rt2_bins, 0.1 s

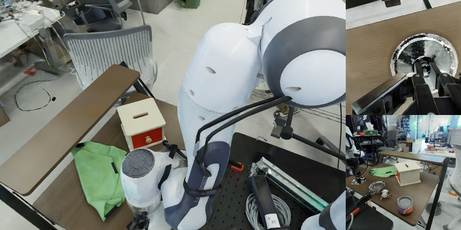R 460 175 17, 1 0 -100, 17 99 0, 17. Camera 247 396 829, 33 -59 -74, -87 -49 0

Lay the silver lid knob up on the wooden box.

0 128 129 132 128 128 128 255
